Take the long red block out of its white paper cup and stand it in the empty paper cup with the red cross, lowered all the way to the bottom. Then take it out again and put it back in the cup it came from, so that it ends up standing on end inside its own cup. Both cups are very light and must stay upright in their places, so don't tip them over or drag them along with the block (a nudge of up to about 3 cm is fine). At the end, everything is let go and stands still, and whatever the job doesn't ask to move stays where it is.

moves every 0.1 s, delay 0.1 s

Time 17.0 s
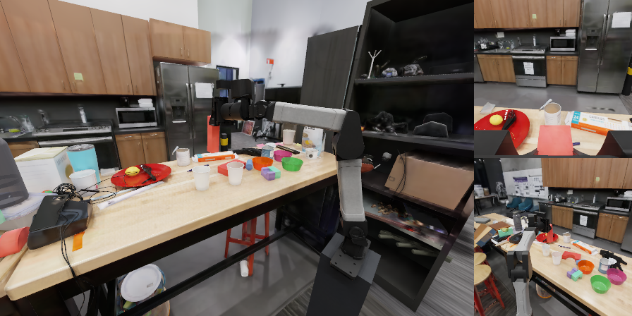C520 R478527428436508576577503564028

R474521486499491494490
R479520487500492494490
R481519488500493495490
R482517489500494495490
R483514490500495496490
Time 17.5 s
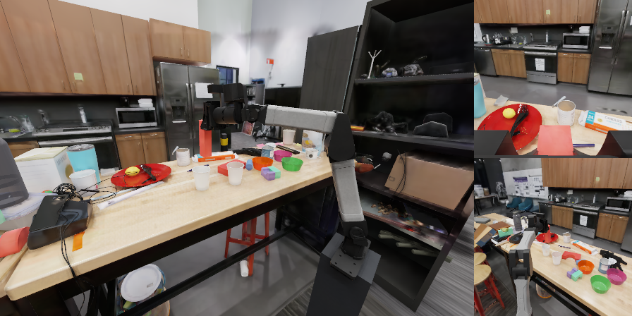C520 R470531425430510570571501571028

R485513491500495497490
R486514491500496496490
R486515492500496496490
R487515492500496496490
R490515492500497496490
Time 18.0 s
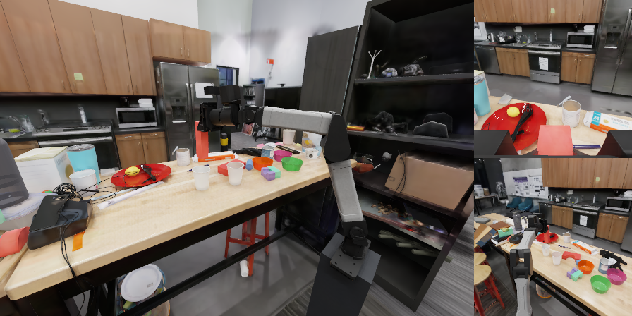C520 R467533424428511568569501573028

R492512492500497497490
R493511493500498497490
R493511493500498497490
R493511493500498497490
R493511494500498497490
